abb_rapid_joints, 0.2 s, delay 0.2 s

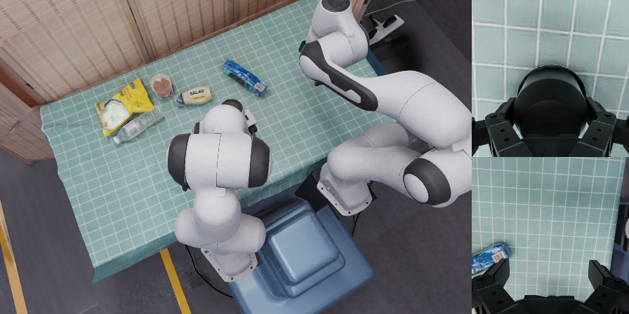R joints 0 -41 -1 -154 0 112 45, 322 -256 309, -2 0 -100, -100 2 2, 85. L joints -36 6 2 -161 -1 167 11, 307 50 41, -1 0 -100, -100 -3 1, 70. Camera -103 253 1368, 26 -14 -96, -47 -88 0
T_ROB_R: MoveAbsJ [-0.4,-41.4,-0.7,-154.4,-0.2,112.0,45.5], vmax, fine, tool0;
T_ROB_R: g_MoveTo 84.9;
T_ROB_L: MoveAbsJ [-35.7,6.3,2.4,-161.3,-0.7,167.2,10.6], vmax, fine, tool0;
T_ROB_L: g_MoveTo 70.2;

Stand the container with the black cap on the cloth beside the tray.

T_ROB_L: MoveAbsJ [-35.7,5.6,2.0,-161.7,-0.8,167.1,10.4], vmax, fine, tool0;
T_ROB_L: g_MoveTo 30.0;
